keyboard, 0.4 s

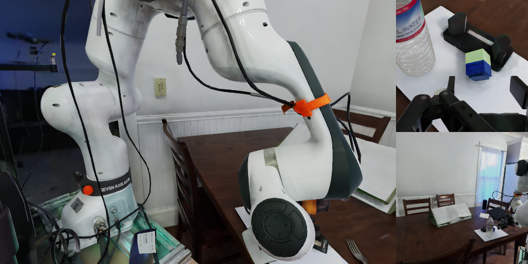R 253 421 436, 43 64 63, 83 -1 -56, 70. Camera 497, 0 30 95, 100 0 0

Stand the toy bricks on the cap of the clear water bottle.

> d12 f18 w19
